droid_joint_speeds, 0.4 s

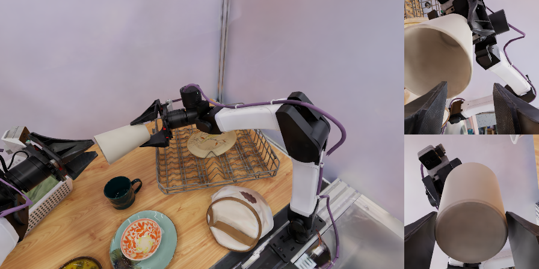R joints 18 105 76 18 -47 96, 424 -12 277, 41 90 -14, -28 -2 -96, 66. L joints -2 92 66 26 62 -75, 393 122 319, 42 -91 0, -23 -11 97, 45. Camera -47 89 684, 60 -41 -68, -57 -82 0

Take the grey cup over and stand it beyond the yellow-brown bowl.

[0.00, 0.00, 0.00, 0.00, 0.00, 0.00, 0.69, -0.12, 0.04, 0.04, 0.00, -0.13, 0.00, 0.45]
